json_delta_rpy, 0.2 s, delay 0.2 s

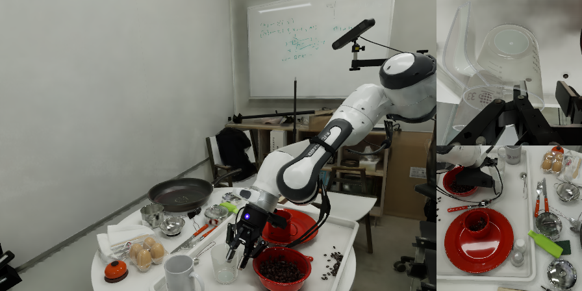R 646 128 76, 20 58 -79, -97 23 -8, 38. Camera 312 746 607, 50 -83 -26, -86 -50 -5

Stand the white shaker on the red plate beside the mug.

{"arm": {"position": {"x": 6.9, "y": -27.9, "z": 11.3}, "rotation": {"roll": -2.1, "pitch": 0.8, "yaw": -2.3}}}
